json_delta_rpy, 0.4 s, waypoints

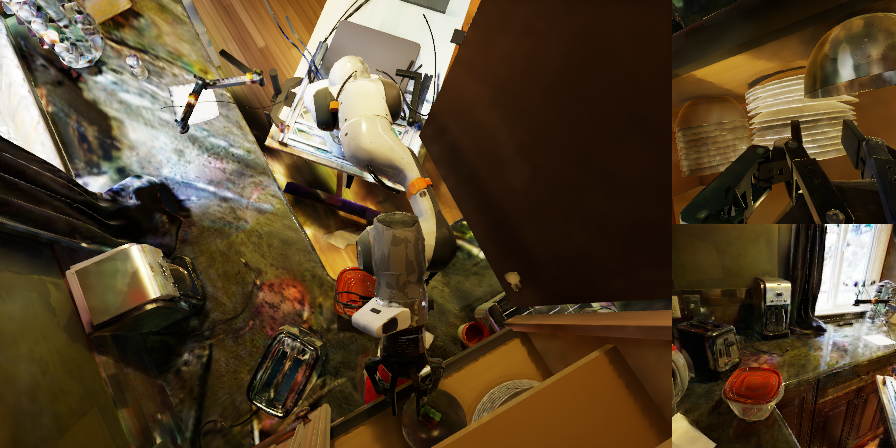R 753 377 628, 83 38 -40, -35 92 16, 35. Camera 650 207 1396, -21 -8 -97, -34 94 0

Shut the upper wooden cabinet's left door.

{"arm": {"position": {"x": -46.0, "y": -20.8, "z": 4.4}, "rotation": {"roll": -0.6, "pitch": 1.7, "yaw": 0.0}, "grip": 0.40}}
